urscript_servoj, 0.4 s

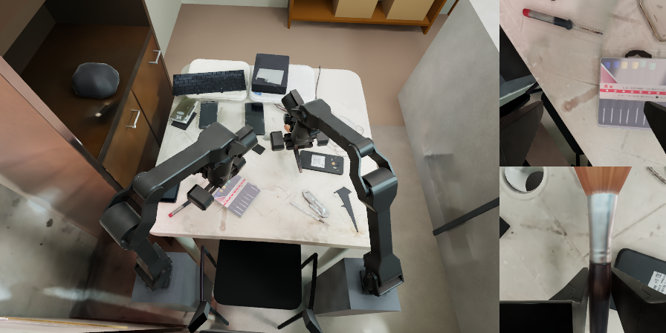R joints 27 128 109 -60 4 18, 428 -100 59, 19 3 -98, 16 -99 0, 14. L joints -40 96 83 -84 -7 -97, 221 151 137, -1 18 -98, 84 -54 -11, 86. Camera -116 45 866, 50 1 -87, 3 -100 0
servoj([0.4763, 2.2319, 1.8980, -1.0517, 0.0611, 0.3133]) # right
rq_move(213) # right
servoj([-0.6989, 1.6801, 1.4521, -1.4669, -0.1281, -1.7011]) # left
rq_move(1) # left

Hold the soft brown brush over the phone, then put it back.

servoj([0.5097, 2.3146, 1.8675, -0.9478, 0.0721, 0.3499]) # right
rq_move(243) # right
rq_move(0) # left
